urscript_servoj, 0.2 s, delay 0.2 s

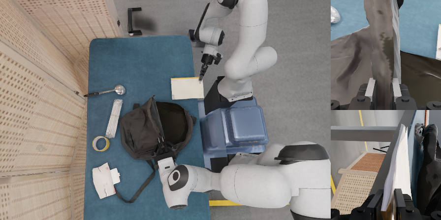R joints -72 37 0 -148 42 108 41, 172 -331 11, 38 89 -25, 10 23 97, 8. L joints -38 -3 38 -148 -78 123 90, 448 82 210, 17 -84 -52, -97 -23 5, 11. Camera 430 183 1195, -1 -25 -97, -100 6 0
servoj([-1.2563, 0.6485, -0.0068, -2.5871, 0.7251, 1.8902, 0.7163]) # right
rq_move(230) # right
servoj([-0.6718, -0.0587, 0.6631, -2.5803, -1.3665, 2.1549, 1.5675]) # left
rq_move(223) # left

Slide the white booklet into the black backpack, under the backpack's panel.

servoj([-1.2569, 0.5970, -0.0092, -2.6144, 0.7188, 1.8788, 0.7301]) # right
rq_move(254) # right
rq_move(255) # left
